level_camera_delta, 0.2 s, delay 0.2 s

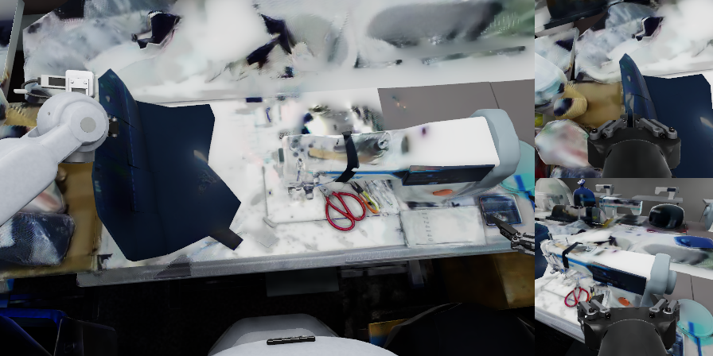R 465 720 227, -36 56 75, 90 -1 44, 90. L -367 775 430, -25 86 46, 97 24 8, 9. Camera 972, 0 93 37, 100 0 0

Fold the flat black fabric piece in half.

L497497502501500500491
